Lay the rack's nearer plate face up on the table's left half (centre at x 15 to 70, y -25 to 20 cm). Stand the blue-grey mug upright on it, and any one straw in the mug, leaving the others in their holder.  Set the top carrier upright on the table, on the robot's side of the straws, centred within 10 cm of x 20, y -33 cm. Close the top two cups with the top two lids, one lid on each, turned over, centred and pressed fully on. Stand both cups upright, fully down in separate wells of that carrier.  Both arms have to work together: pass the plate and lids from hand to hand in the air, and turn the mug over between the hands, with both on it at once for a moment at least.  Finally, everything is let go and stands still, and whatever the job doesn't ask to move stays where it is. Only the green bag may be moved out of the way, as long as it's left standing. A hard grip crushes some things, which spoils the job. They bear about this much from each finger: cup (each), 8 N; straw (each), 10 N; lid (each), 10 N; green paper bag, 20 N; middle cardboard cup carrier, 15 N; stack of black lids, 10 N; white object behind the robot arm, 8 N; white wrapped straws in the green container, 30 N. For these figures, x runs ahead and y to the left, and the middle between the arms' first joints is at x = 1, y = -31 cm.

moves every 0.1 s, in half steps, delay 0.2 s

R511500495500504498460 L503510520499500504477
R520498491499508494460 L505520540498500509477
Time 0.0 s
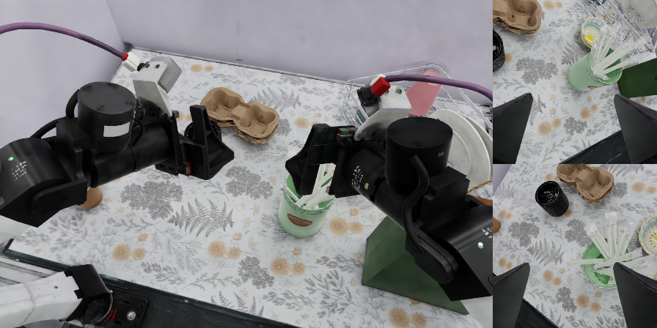C558 R530615321461544581591532527092 L488616329563543565578460451092

R530498487496512493469 L509536564499502513484
R538494485498516492500 L512538575501504514500
R541486484501518494500 L519536582503508514500
R534478488503516495500 L518514557506508509500
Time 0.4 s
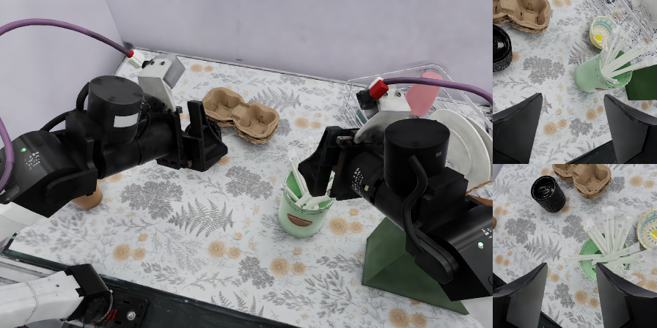C558 R532618320464548580592530524051 L488623336558550564582464455070

R538476487503518495500 L518502557510510506500
R544476487502520493500 L519498563512510505500
R552472484502524491500 L521506581512508507500
R544466485507520494500 L518500568511506504500
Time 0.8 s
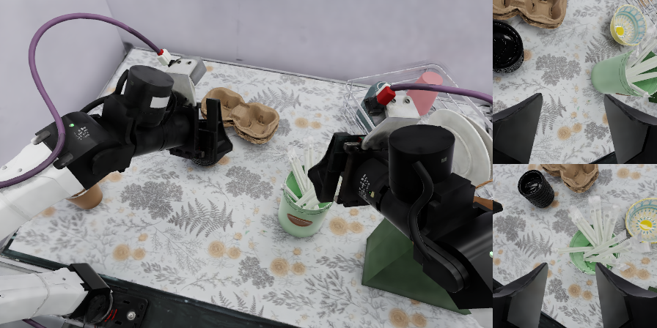C558 R536619318471552580595526518051 L489632344554558561584469455070

R546462487507522494500 L518500568512508505500
R550464484507522494500 L520494573514508505500
R554466483504524493500 L522498591512508507500
R544466487505520495500 L518498574512506505500
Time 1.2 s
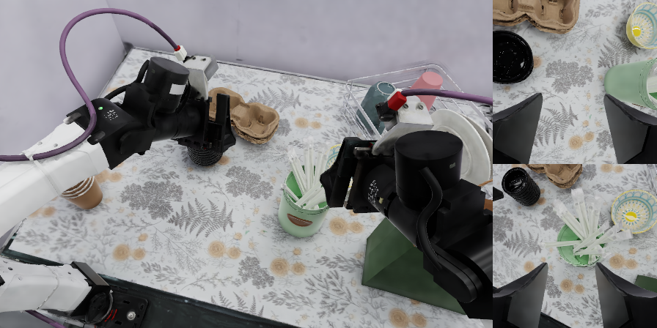C558 R541618315479554582597522510051 L490638353550563559585475454070

R548466486504522493500 L517502572510508506500
R552468486504524493500 L518498574512508505500
R559468482504528491500 L520498592512508507500
R550468486504524493500 L516498576510506506500
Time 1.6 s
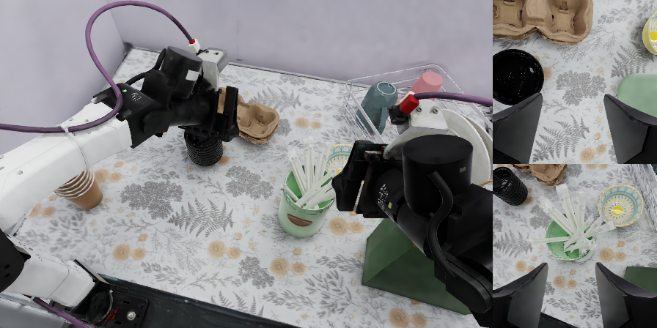C558 R545618313486556582598518504051 L492644362547566558586480453070

R554466485504524493500 L516504574508506508500
R556470485504524493500 L516502576508506508500
R561472481504528491500 L518504592509506510500
R550470484504522493500 L508508570506504509500
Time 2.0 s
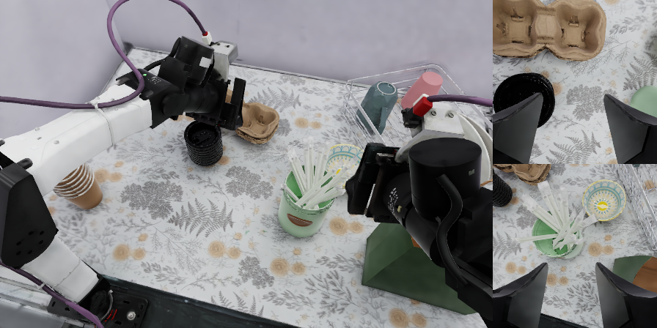C558 R550617311495558582599514496051 L494648373544569558586484452070

R552468484506524492500 L503520565503504514500
R554468483504524491500 L503522565502504516500
R559472480504526491500 L509516580504504516500
R552470484504524493500 L502518567503504514500
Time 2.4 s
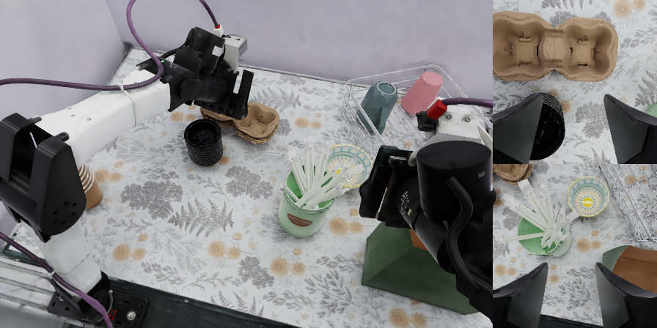C558 R555617309504559581599510488051 L496653383542571557586489451070

R548472485506522492500 L493528549502502516500
R544472485506520492500 L490526535501502514500
R542472486507520494500 L496518534503502514500
R540470488507518494500 L495516532505502511500
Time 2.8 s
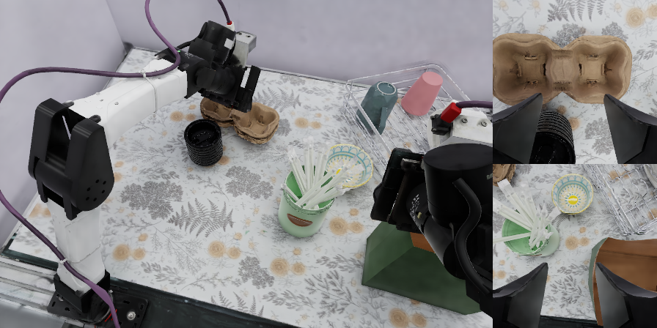C558 R560617307512560579598506481051 L498659391538574555586493449070

R536470489507516496500 L494514528504500509500
R533470490507516496500 L494508526504500509500
R529472491507514496500 L496502526506500507500
R529472491507514496500 L496500528506500507500
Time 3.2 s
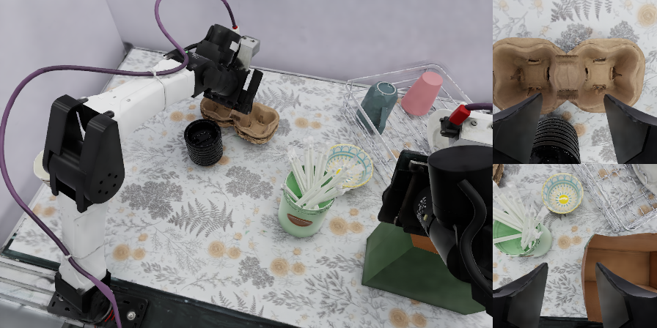C558 R563616306516560578597503477051 L498664393535576554586497449070

R527472494507512496500 L495502524504500507500
R527472494507512496500 L497502523504500507500
R525472494508512498500 L494500520503500505500
R521472495508510498500 L494496516
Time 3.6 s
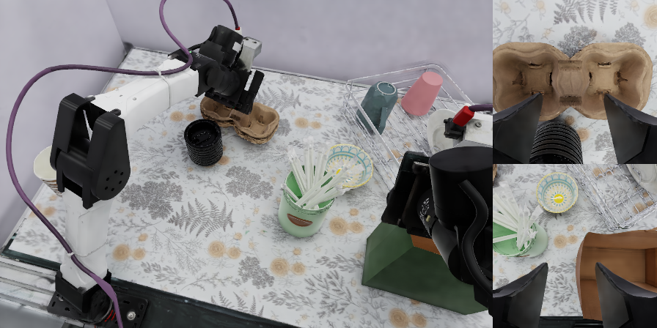C558 R564616305519560578597502475051 L498665396534577554586499449070

R519472495508510498500 L495492514
R519472495508510498500 L495490514
R518472498508510498500 L495490514
R516478498508508498500 L495490514
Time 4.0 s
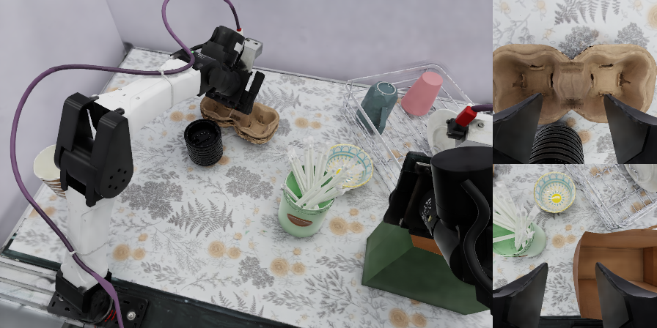C558 R565616305520560578597502474051 L498666396533577554586499448070

R512488497506506499500 L495490512
R506496499 L494494508
L495498503
hold
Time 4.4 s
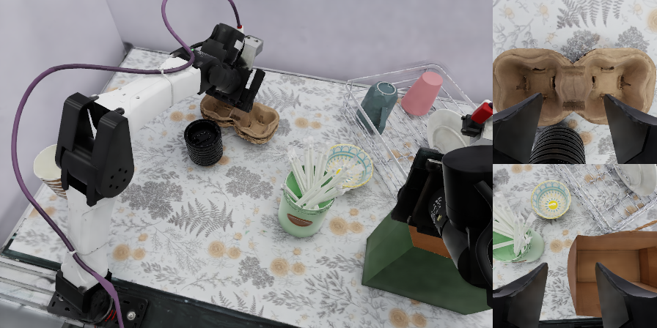C558 R567612304523557579596502471051 L498665397533577555586501448070

R496504501
R496504501
R496504501
R496504501
R496504501
R498504500
R499504502
R499504502
R496510501 L504506501
R494516501498496500500 L507514502
R494532501 L509530502500498500500
R495542503 L511542504
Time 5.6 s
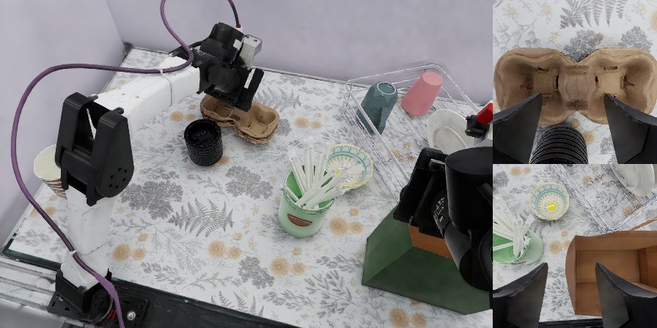C558 R567613304524557579595502470051 L497665397532577555586501448070

R495546503 L511552504
R495542503505496503500 L508562500
R493532506507496504500 L505562497
R491524506507496504500 L506552499
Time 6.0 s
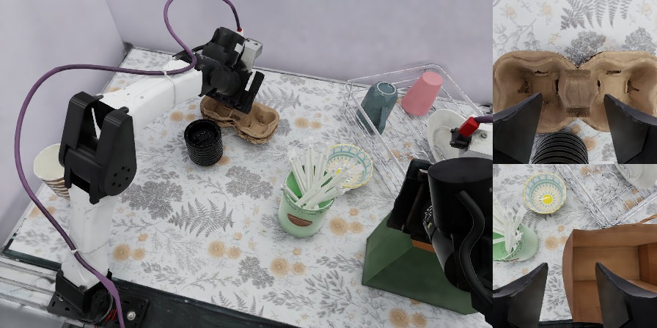C558 R567621304525559577595500470051 L497670398531577555586502449070

R492510508507496504500 L506532501
R492502508505496503500 L508520500
R492498508505496503494 L506514499503498497494
R493498506503496503494 L505514495501498498494
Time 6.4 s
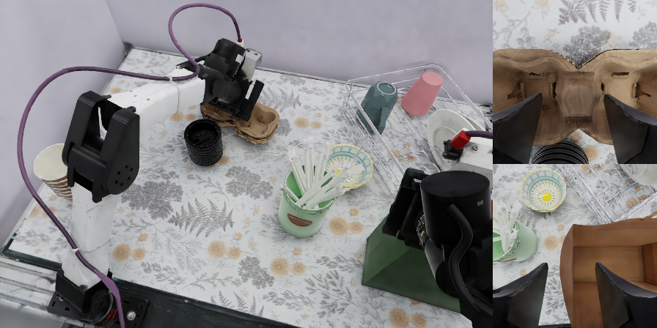C558 R567624304524558578595501470051 L498675399531577555586502449070

R493500504503496503488 L502516493500498498488
R493500504502496501488 L504512493500498498488
R492500502502496501488 L504508493500498498488
R496500501500498502488 L505504495500498498488
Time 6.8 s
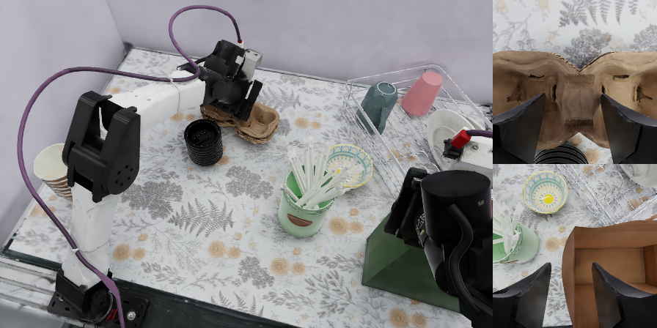C558 R567624304524557579595502470038 L497676399531577556586502449056

R498500499500498500488 L505498497500500498488
R498500499500498500488 L505494497501500498488
R509500496500498500488 L505490497500502500488
R521500493500498500488 L501484498500500500488
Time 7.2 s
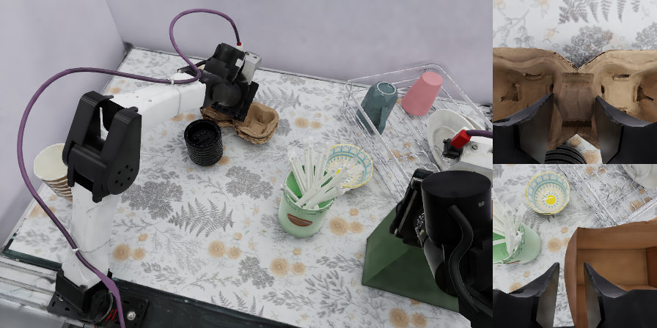C558 R567624305523557579596503471022 L498677398531577556587501450040

R546500487500500498490 L500468498500500500488
R566500482500500498492 L498456499500500500488
R575500480 L500436498500500500494
R573502478497494497500 L500418500502500500494
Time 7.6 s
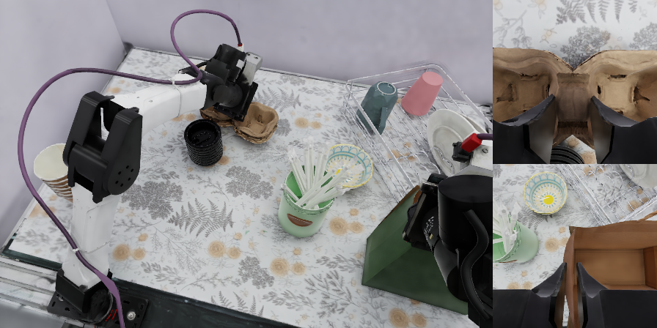C558 R572624303523556579595503469005 L498677398531577556587501450034

R540502488497490497500 L500424500502500500494
R530502495497486497500 L498424499502502500504
R524502498498484499500 L496430493
R536500496500490500500 L496426493
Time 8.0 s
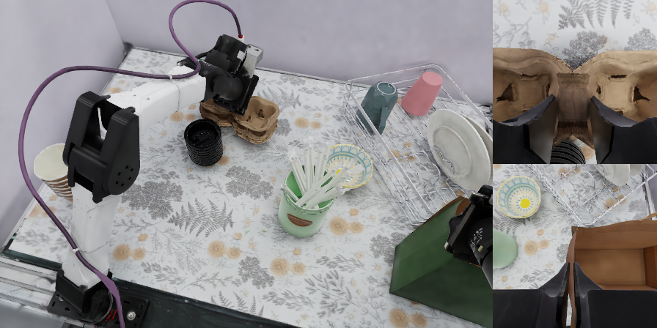C558 R583624299526557578595502467003 L498672399531577556587501450034

R526502496500492498500 L497434495
R514500499500488498500 L497440495
R512500499500490498500 L497444495
R518500498500492500500 L497444497
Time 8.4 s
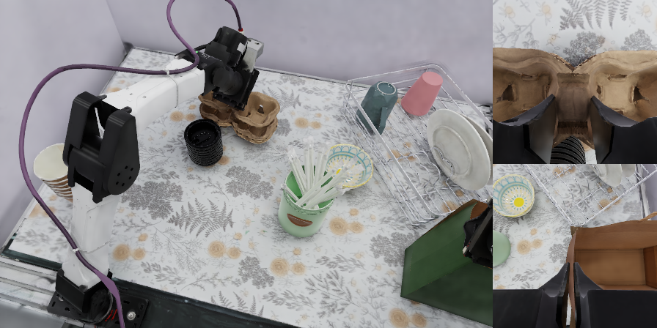C558 R589624298525557579595502469003 L498668398530578555587501450034

R520500497 L500444498
R516500498500494500500 L500446498
R513502501498494500500 L500446498
R513502501 L500444498
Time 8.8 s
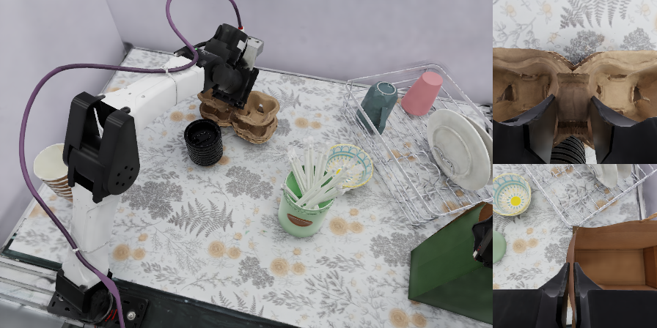C558 R592624297525556579595502469003 L498667398530578554587501450034

R511502502 L500446498
R508498500 L500450498
L500454498
L500454498
